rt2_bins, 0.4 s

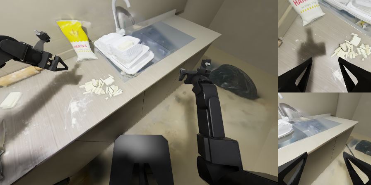R 587 -268 82, 96 -1 -26, -1 -100 0, 99. L 549 420 146, 42 -12 -90, -29 -96 0, 74. Base. Camera 218 25 461, 50 0 -87, 0 -100 0

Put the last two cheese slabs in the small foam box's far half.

0 128 128 128 128 128 128 3 91 206 114 126 125 147 66 128 128 128
